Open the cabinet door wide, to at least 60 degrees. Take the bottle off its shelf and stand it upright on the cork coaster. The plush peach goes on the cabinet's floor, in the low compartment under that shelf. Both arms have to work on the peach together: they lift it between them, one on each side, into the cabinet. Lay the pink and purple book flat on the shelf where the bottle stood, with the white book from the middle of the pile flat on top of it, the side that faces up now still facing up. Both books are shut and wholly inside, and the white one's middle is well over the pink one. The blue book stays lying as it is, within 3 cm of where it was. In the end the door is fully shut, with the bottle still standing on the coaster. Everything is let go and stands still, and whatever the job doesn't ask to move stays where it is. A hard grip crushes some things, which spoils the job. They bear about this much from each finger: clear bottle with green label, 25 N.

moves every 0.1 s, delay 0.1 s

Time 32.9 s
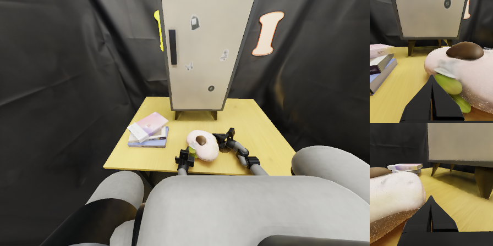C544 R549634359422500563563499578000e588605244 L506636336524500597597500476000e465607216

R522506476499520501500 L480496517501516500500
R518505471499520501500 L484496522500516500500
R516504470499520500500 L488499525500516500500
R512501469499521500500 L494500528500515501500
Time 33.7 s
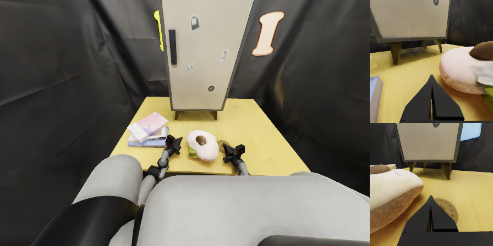C544 R561636338471500596596500529000e577605213 L498636356564500577577502436000e448606238

R499499484500510501500e501493488 L508497514500507499500
R498497486500509499500 L511498511499508499500
R497496487500509500500 L510500510499507499500
R496500487499508501500e501495492 L507497511500505499500
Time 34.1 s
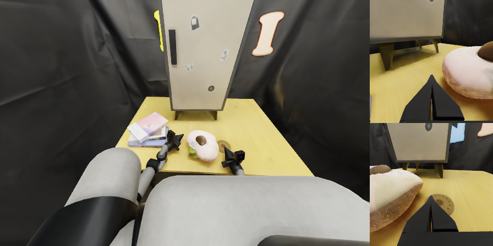C544 R561636333482500598598500518000e575603207 L500636360571501571571502429000e447605245

R500499491500507501500e505495496 L507498507500505499500
R499497494501503499500 L506498504500503499500
R500497495500504499500 L505498504500503499500
R498498493500505500500 L507499504499504498500
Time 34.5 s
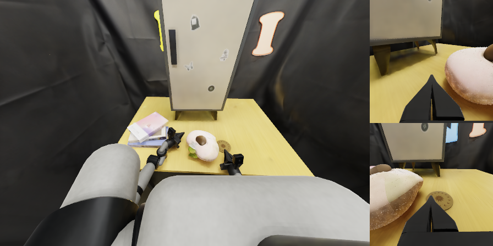C544 R560636330489500599599500511000e574602205 L502636363574500567567502426000e448605250

R498499491500505501500 L506499505499504499500
R499499493500505501500 L506497505500503499500
R501497497500503500500 L505498502
R501496499 L504499499
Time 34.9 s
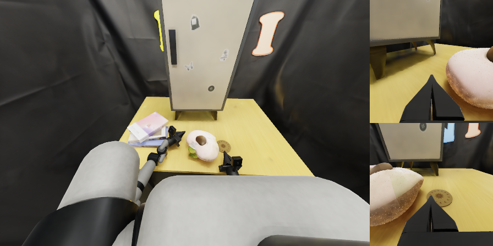C544 R559636328494500600600500506000e572602204 L503636365577500564564502423000e449605253

R502497500 L503499498
R501498499 L503499498
R501498499 L503500498
R501498499 L502500498
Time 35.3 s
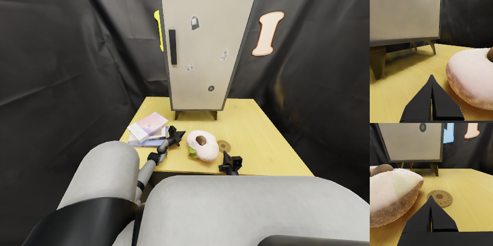C544 R559636328495499600600500505000e571602203 L504636365577500563563502423000e449605253

hold
hold
hold
hold
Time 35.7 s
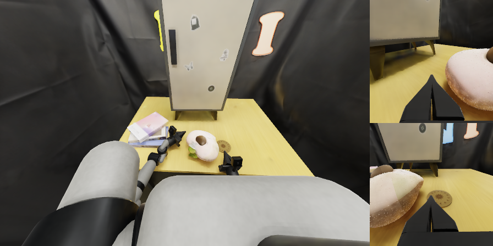C544 R559635327495499600600501505000e570602203 L504636365577500563563501423000e449605254

R497500500500502500500 L504499500500502500500
R494500501500504501500 L508499501499504500500
R487500501499508501500 L516500501499508500500
R485500502499511500500 L520498503500510500500
R488500502500508501500 L515498503500507500500
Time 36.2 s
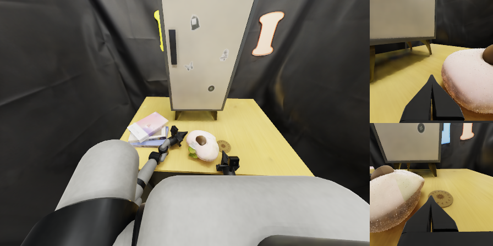C544 R556635328503499600600500497000e567603203 L508636364582500557557500418000e449604255

R492502503499505501500e471502501 L511497501500504500500
R492502504499504500500e471502501 L511499499500504500500
R494501503499503501500e487501503 L508501498e503499503
R494502502 L506500499
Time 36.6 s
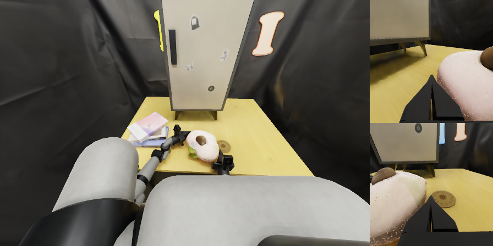C544 R552634329511499599599501489000e557604204 L513636364586499551551499414000e451604258

R497503501e507501505 L503499500e501499501
R494502503 L505500498
R493502505 L505500497
R494502504e507502507 L504500498e501500499
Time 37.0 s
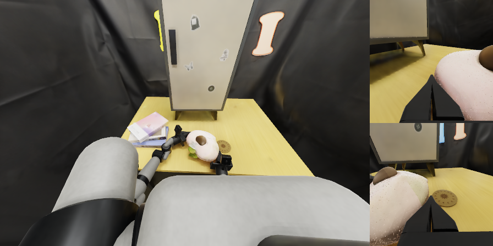C544 R551635329512500599599501488000e558605205 L515636364586500550550500414000e451604259

R494502504 L504501497
R493501505 L506501495
R494501503e506501506 L506501495e501500498
R493501504 L507501494
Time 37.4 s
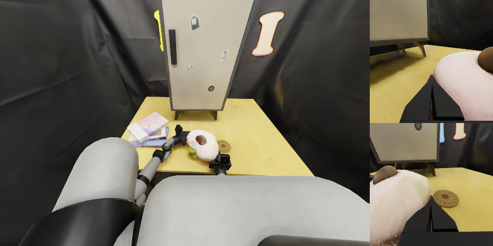C544 R550635330513500599599501487000e559605207 L515635364586499552552500414000e451604258

R491500505 L508502493
R492500504 L509502493
R492500503 L509503493499503501500
R493500503 L509504493498503500500
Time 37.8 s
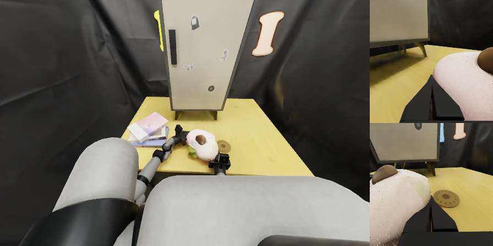C544 R550636330514501599599501486000e560606208 L515635364585499553553501415000e451604258

R493500503 L509504492499503500500
R493500502 L509503492499503500500
R493500502 L509503493499503500500
R493500502 L509503493499503500500
R493500502 L509503493499503500500
R493500502 L509502493499503500500
R493500502 L509502493499503500500
R493500502 L509503493499503500500
R493500502 L509502493499503500500
R493500502 L509502493499503500500
R493499502 L509502492499503500500
R493499502 L509501493499503500500
R493493503 L509495493
R493487503 L508489493
R493477505501496501500 L507480493499500500500
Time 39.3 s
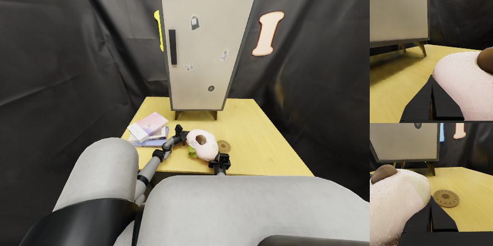C544 R550635331514501599599501486000e560606207 L515634364585500552552501415000e450604257

R493472505501494500500 L506477492499498500500
R492477512500487500500e502497496 L500482492499493500500
R492485517500482501500e509500502 L495491491498488499500
R493493521500479501500 L493498489498485499500
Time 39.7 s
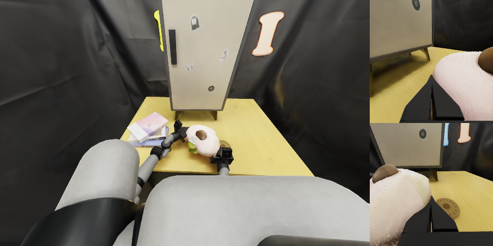C544 R550626335502501600600500498000e564605207 L512624364578500563563501422000e446603252

R491495524500478501500 L492500489499483500500
R490496525500476500500 L493501489499483500500
R488497524501476500500e543500531 L493502489499483500500
R487501523500476500500e544497535 L495502489499483499500
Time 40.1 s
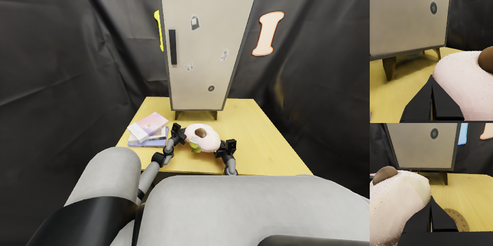C544 R550624344476500597597501524000e574606214 L505625362558501581581502442000e448606243

R487499523500476499500 L496499490499482499500
R486499523501476500500 L498498490500482499500
R486501522500477500500 L500500490500483498500
R485507519500479500500 L502506490500484498500
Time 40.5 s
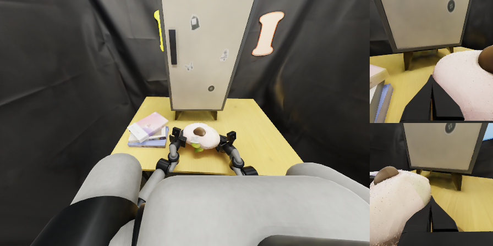C544 R548625353452501588588501548000e585606226 L500626360536501593593502464000e454608236

R486508515501482500500 L504507492500487498500e540509482
R486508509500485501500 L504507494500491499500e540508483
R486508503500490502500 L505509496500496498500
R487508500500494502500 L506508498500499499500
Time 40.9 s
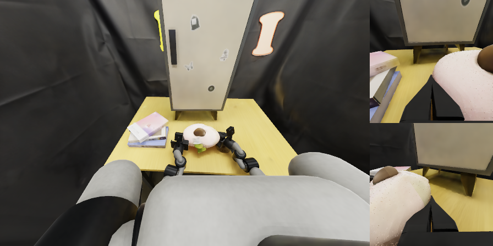C544 R547629360437501577577499563000e589605237 L499630357519501598598500481000e466611230

R487509498500495502500 L505506500e519502496
R487508497500495502500 L505505499e522502494
R487506497500495501500 L505504499501500499500
R488507497499496501500 L506505499
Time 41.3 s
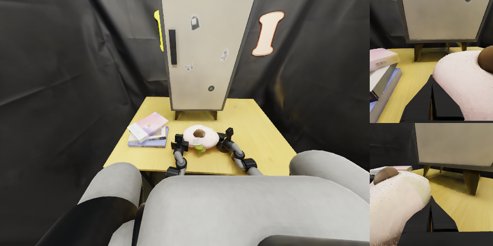C544 R547632361435500576576500565000e588606240 L499633357517501599599500483000e472612229

R488507496500496501500 L506504500
R487506495500496501500 L505503500
R487503496500496501500 L505501500e510500499
R488501496500496501500 L505497501e510500498
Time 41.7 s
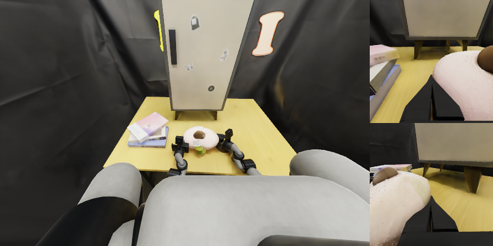C544 R547635361435501576576500565000e587606241 L499636357516501599599500484000e473612229

R488500496500496501500 L506497501
R489500496500497501500 L507498500
R489500496500497501500 L507497500
R489500496500497501500 L507497500
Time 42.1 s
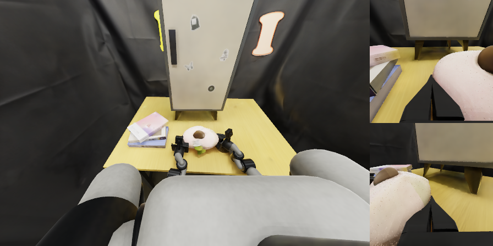C544 R547634361434500575575500566000e587606241 L499636357515501599599500485000e475612228

R489500496500497501500 L507497500
R489500496500497501500 L507497500
R489500496500497501500 L507497500
R489500496500497501500 L507498500
R489501496500497501500 L507497500
R489501496500497501500 L507497500
R489500496500497501500 L507497500
R489500496500497500500 L507497500
R489501496499496500500 L507497500
R493502496499497501500 L503498499
R497501497500497501500 L499497498
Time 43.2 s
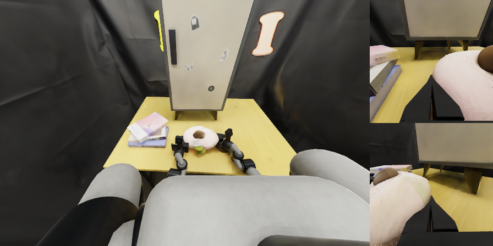C544 R547634361435500576576500565000e587606241 L499636357516501599599500484000e475612228

R506500498500497501500 L491498497
R515500501 L483496496
R519489503 L477499496
R521481504 L474502496
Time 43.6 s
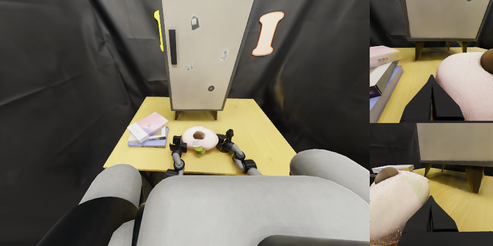C544 R549635360433500574574501567000e588606241 L495635356518500598598499482000e474612227

R513468502 L484503497
R507464500 L493500499
R505464500 L498500500
R503468500499500500514 L498500499
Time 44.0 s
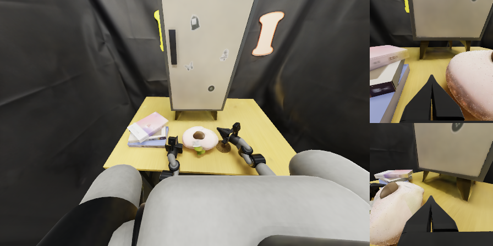C544 R554622362432499573573500568000e593603240 L490636356518500598598499482000e471611226

R498466501499501500506 L498500499e493498501
R496465502500501500505 L498500500e492498501
R491466503500502500500 L496500500
R487468504499503500506 L497497501
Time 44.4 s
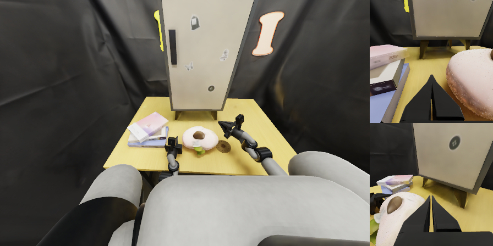C544 R553608363433500575575500567002e597600239 L490636355518500598598500482000e470611226

R484466504500502501506 L498499500
R483467504500502500509
R480466505500503500506
R478465505501503501500
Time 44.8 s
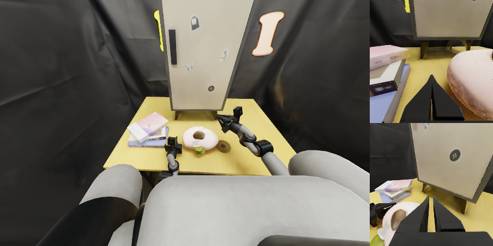C544 R547597364437501578578501563010e598600240 L489636355518500598598500482000e470611226

R487478504
R487477505501502501507e504495514
R483473506500503500507e505493519
R477464505501502500505
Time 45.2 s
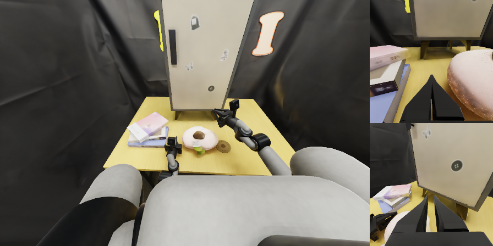C544 R541588366441501580580501559016e598599245 L489636355518500598598500482000e470611226

R487474504
R487477504500502501507
R483473505500503500506
R477464504501502501500e498493529
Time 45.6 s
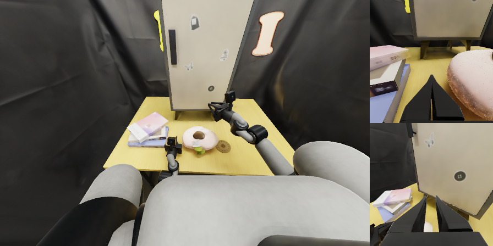C544 R534579367443502582582501557022e598598251 L489636355518500598598500482000e470611226

R487471505e502491521
R487475504501502500507
R483474505499503500507
R476464504500502501505
